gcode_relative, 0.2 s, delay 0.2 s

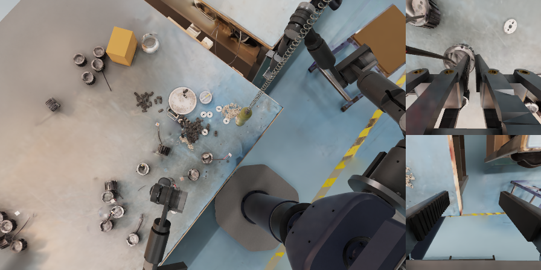R 447 -418 115, -6 -1 -100, -2 -100 1, 74. L 472 217 71, 1 -1 -100, -33 94 -1, 8. Camera 398 109 1376, 8 -11 -99, -76 -65 1

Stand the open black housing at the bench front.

T2 G91 G1 X-10.3 Y3.8 Z-16.0 A0.7 B0.2 C-1.6 S0.0
